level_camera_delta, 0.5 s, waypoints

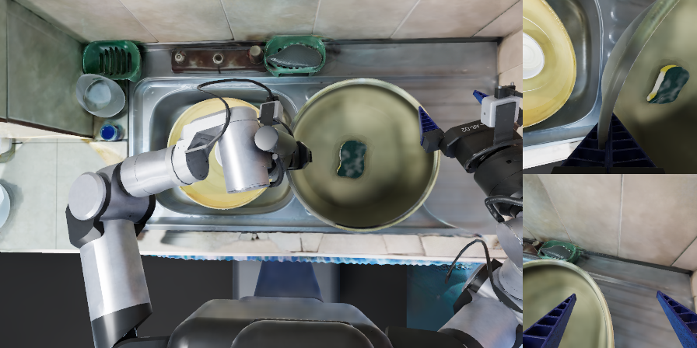R 309 667 140, -23 57 79, 96 1 28, 103. L 20 778 36, 30 95 3, 95 -30 8, 3. Camera 1033, -7 100 1, 100 7 0

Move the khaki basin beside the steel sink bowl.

L570522493500500501497
